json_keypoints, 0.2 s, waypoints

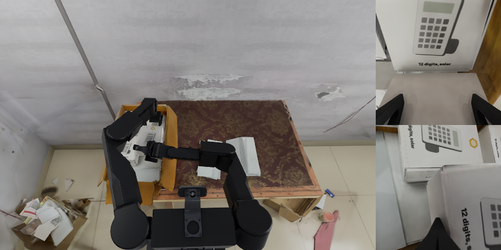R 409 220 260, 35 47 -81, 93 -18 30, 0. L 581 203 256, -22 0 -98, -5 -100 1, 75. Camera -105 36 1309, 55 -3 -83, -2 -100 2
{"right": {"points": [366.3, 163.9, 356.7, 399.5, 222.1, 256.7, 418.2, 218.4, 262.7]}, "left": {"points": [607.2, 203.1, 372.8, 578.4, 155.8, 256.2, 582.8, 250.9, 255.4]}}

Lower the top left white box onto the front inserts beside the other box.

{"right": {"points": [364.6, 155.9, 357.2, 399.4, 212.3, 256.7, 418.0, 208.2, 262.7]}, "left": {"points": [597.0, 204.2, 384.8, 567.9, 158.0, 267.8, 573.3, 253.1, 267.7]}}
